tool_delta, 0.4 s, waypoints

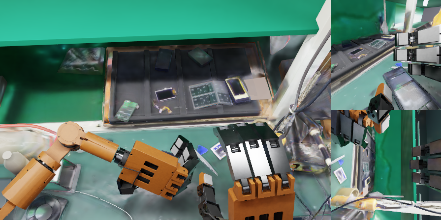R 119 621 245, -27 65 71, -67 41 -62, 85, tips -132 -41 141, -189 -138 129, -164 -167 129, -139 -192 114. L -8 831 353, 0 54 84, 93 -31 20, 35, tips -130 58 131, -157 125 115, -102 125 123, -78 149 112. Camera 938, 0 84 54, 100 0 0

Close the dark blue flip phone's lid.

R501498499500500501500t500500500i499500500m500500501r500500500 L444510527503506504498t500500500i499501501m499501500r501499500
